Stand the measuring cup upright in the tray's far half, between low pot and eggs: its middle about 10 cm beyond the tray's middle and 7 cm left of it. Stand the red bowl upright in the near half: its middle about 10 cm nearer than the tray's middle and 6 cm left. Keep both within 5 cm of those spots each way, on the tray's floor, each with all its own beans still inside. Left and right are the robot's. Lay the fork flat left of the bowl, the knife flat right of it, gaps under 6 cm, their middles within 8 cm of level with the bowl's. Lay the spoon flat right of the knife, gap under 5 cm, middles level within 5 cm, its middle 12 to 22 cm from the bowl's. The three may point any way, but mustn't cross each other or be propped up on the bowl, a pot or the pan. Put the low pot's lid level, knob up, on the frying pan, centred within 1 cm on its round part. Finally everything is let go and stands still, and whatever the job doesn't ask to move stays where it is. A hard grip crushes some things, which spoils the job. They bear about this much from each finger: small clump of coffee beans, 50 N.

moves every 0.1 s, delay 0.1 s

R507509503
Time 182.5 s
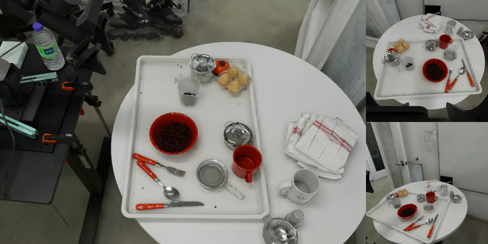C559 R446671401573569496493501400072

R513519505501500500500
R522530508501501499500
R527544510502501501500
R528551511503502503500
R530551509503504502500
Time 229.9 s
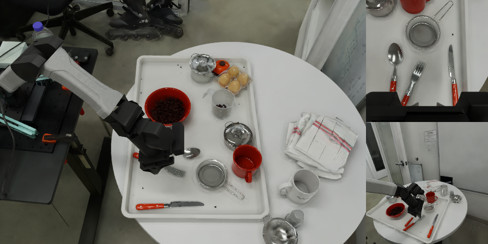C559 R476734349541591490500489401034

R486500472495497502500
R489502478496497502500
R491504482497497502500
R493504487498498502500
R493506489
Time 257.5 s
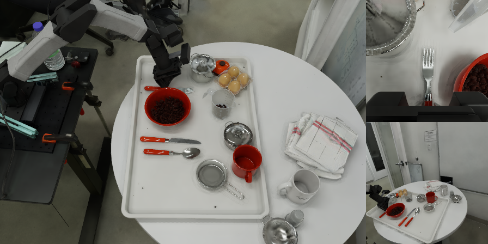C559 R480753441536590476494477403024

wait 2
R507478502501500496500
R514458505503500492500
R514445506503500491500
R515433505503500491500
R517416502504499490500
R514429501503499491500
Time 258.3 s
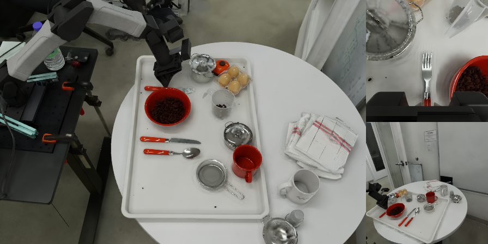C559 R481746442539589477494478403024

R510426497503499491500
R508434483502498492500
R509437469501497491500
R517445460501497488500
R522457457502496486500
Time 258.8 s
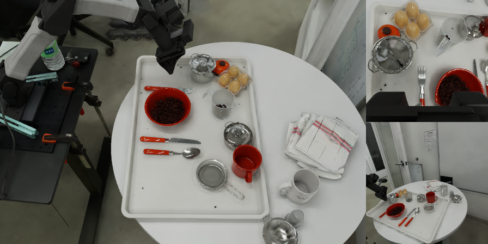C559 R487726439548585480492481402024

R525469465503495485500
R527486472504493485500
R528494477504492485500
R529496480504492485500
R533496478505492483512
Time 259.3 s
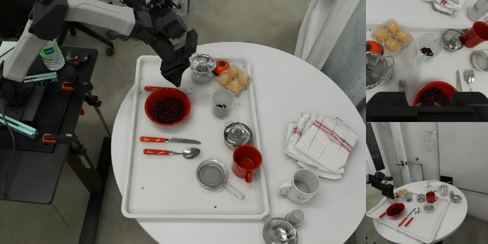C559 R494724423557580480490483402024

R535499477505492482512
R532504477505492484506
R533504476504492483500
R535505476504492482500
R531507478504492484500
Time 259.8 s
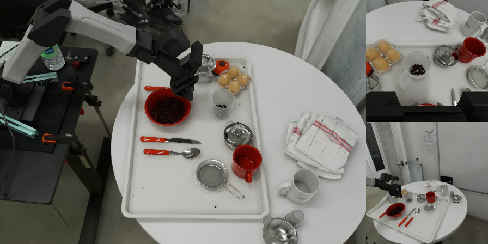C559 R506725411571569486491489401036

R532504477504492483500
R533500476504492482500
R535497477503492481500
R534496477503492481500
R533493480502492481500
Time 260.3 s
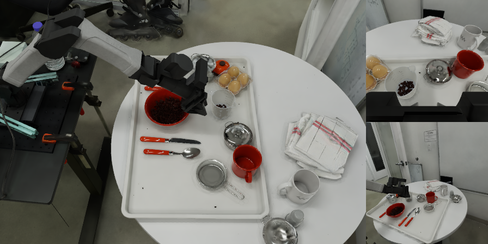C559 R517729399582556491492496400036

R532487484502493482500
R529483488501493483500
R525481493501493485500
R518486495500494488500
R513492496500495491500
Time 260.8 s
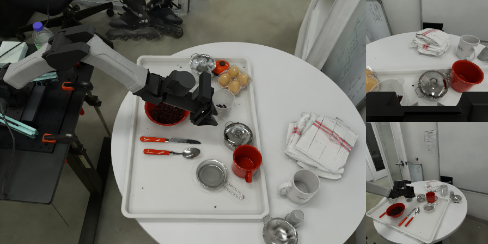C559 R526730393590544495495500400036

R509498496500495493500
R508500496500496494500
R507500495500496494500
R508498494500496494500
R508496495500496494500
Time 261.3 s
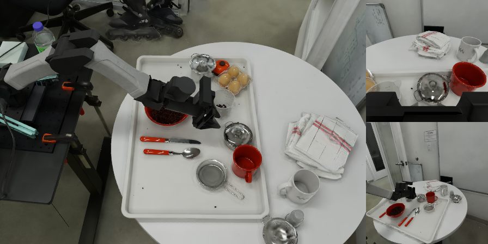C559 R528733391591541497496501400036

R507493496499497495500
R506492498499497495500
R505491499499497495500
R505491500499497495500
R504492500499497496500
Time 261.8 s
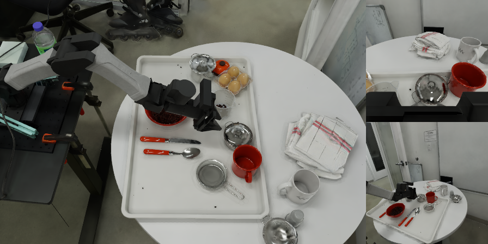C559 R529733390592539498497502400036

R504493500499497496500
R503495499499497497500
R502496499
R501498498
R500500499
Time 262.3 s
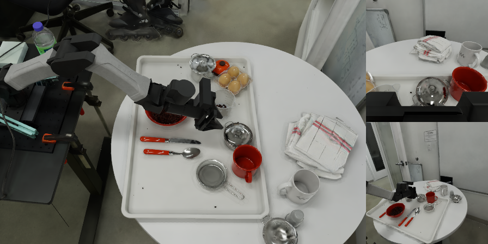C559 R530731390593536500499501400036

hold
hold
hold
R510496499500501499500
R521491496500501497500
R530494494
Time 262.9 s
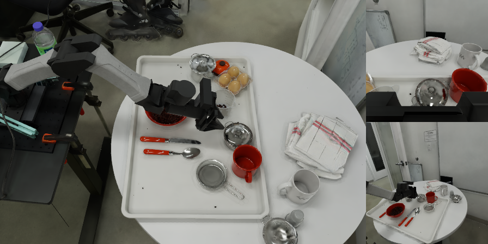C559 R532730390594534500500501400036

R530502493
R523516494501501505500
R516529494501501508500
R504533496502501511500
R497538497502501511500
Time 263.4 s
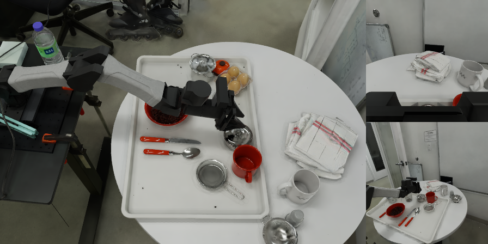C559 R547726387597524500500499400036

R494536498502500511500
R496531499501500509500
R496523499501500507500
R495520500501500507500
R495518500501501506500
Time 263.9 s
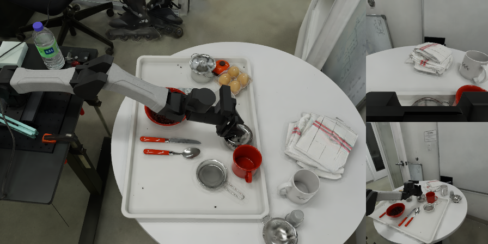C559 R548735387595530500500500400036

R495517500501501506500
R495519500501501507500
R495520500501501507500
R495520500501501507500
R494518500501501507500
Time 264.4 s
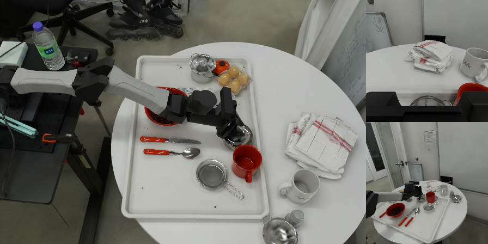C559 R548738387595531500500500400036

R494515500501501506500
R494513500501501506500
R494511500501501505500
R494511500501501505500
R494510500501501505500
R495510500501501505500
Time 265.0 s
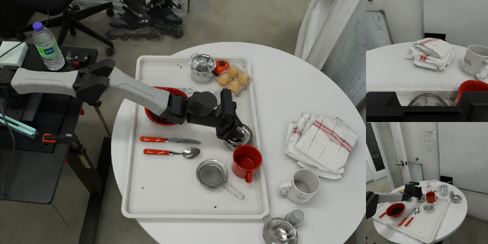C559 R548739387595532500500500400036

R495508500501501504500
R497505500
R498503500
hold
hold
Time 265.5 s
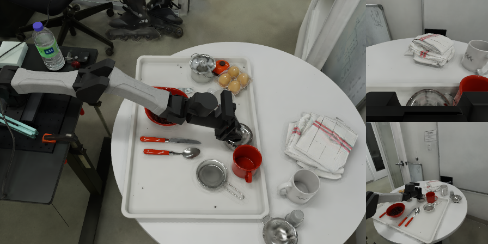C559 R546742387593536500500501400036

hold
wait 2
R501498500
R501498500
R501498500500500499464
R501498500500500499464
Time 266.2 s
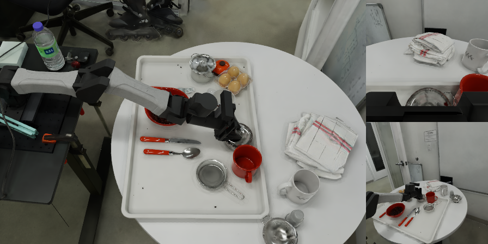C559 R546742387593536500500501400029

R501498500500500500479
R500498500500500500489
R500499500500500500489
R500499500500500500489
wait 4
R505474500500500496490
R510450499499500492490
R510436499499500491490
R511423499499500490490
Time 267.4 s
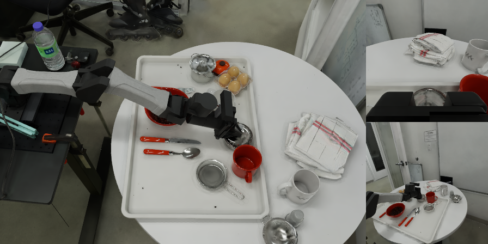C559 R546742387593536500500501400012

R511426499499500490490
R506430498499501490490
R498441498499501493490
R487455496499502494490
R484460493499504493490
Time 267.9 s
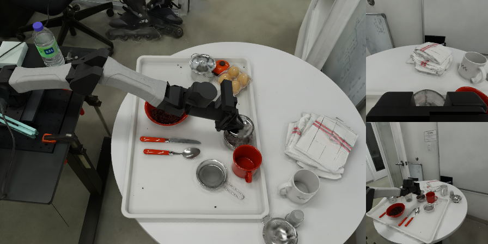C559 R545729387594535500500501400012

R480461490499506491490
R480458486499508488490
R478458482498509487490
R479458479498509486490
R488457480498508486490
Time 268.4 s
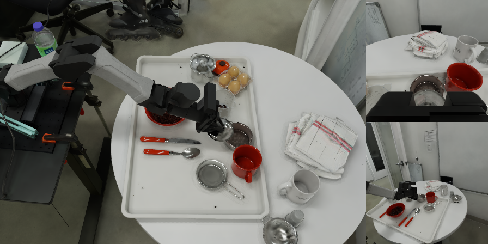C559 R529734386591542495494502400012

R493463475498509487490
R495469470498509488490
R491477466498510490490
R495476471498508491490
R506471465497508490490
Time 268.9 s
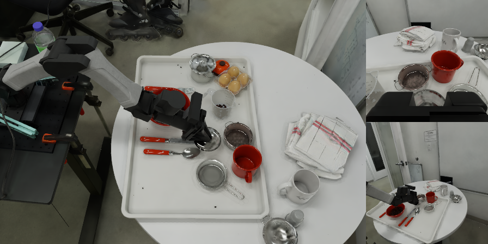C559 R519738378589543486484502401012

R516464460497508488490
R522464453497508488490
R522466460497507488490
R520481460497507491490
R514502464498506496490
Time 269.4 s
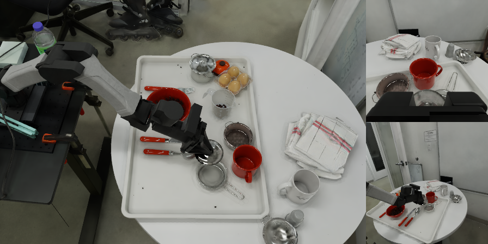C559 R521732363590536477475501403012

R513512465499506498490
R509512472499505499490
R505513480500504499490
R504513488
R506514493
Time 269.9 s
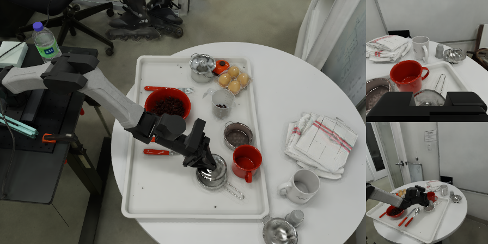C559 R522736353589536472469501405012

R507510494499501498490
R508505494499501497490
R509499494498501496490
R509497494498501496490
R508499494498501496490
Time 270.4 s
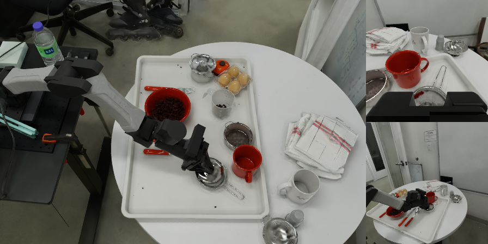C559 R521743353588539472469501405012

R507501494498501496490
R507502494498501496490
R508499494498501496490
R509496494498501495490
R508496494498501495490
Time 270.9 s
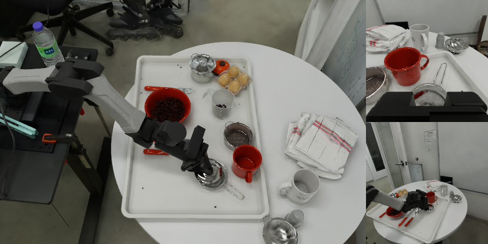C559 R520745354587540472469501405012

R508496494498501495490
R508496494498501495490
R508496494498501495490
R507496494498501496490
R505496495
R503496496
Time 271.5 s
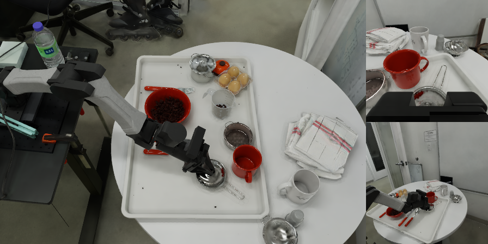C559 R522745353588537472469501405012

R502496498
R501496499
R502497500
R501497500
R501498500
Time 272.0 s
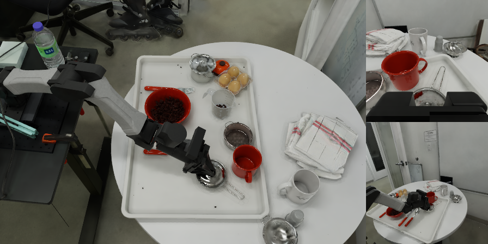C559 R522745352588536471468501405012

hold
hold
R500499500500500500529
R500499500500500500529
R500499500500500500525
hold
